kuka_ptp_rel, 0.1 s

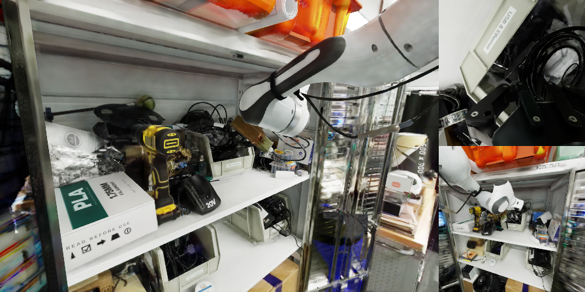R joints 3 26 2 -96 20 170 27, 838 45 131, 73 14 -67, 41 69 60, 25. Camera 167 443 286, 87 -45 -21, -45 -89 3

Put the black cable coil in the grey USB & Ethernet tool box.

PTP_REL {A1 -0.12, A2 -0.03, A3 0.15, A4 -0.09, A5 0.12, A6 0.14, A7 -0.15}
GRIP(4.3)
